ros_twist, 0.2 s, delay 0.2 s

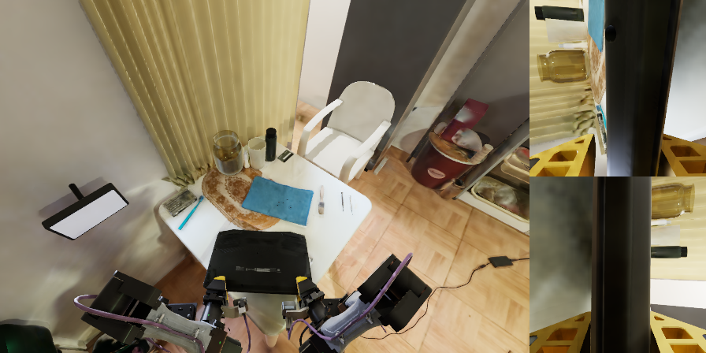R 75 -146 78, 87 40 -29, 32 0 95, 26. L 82 107 85, 92 -18 -35, -35 -2 -93, 32. Camera -114 -24 888, 63 -2 -78, -3 -100 0

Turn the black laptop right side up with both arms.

right_twist: {linear: {x: -0.001, y: 0.002, z: 0.000}, angular: {x: -0.03, y: 0.00, z: 0.03}}
right_gripper: {position: 0.008}
left_twist: {linear: {x: -0.001, y: 0.001, z: -0.003}, angular: {x: 0.01, y: 0.02, z: 0.02}}
left_gripper: {position: 0.052}
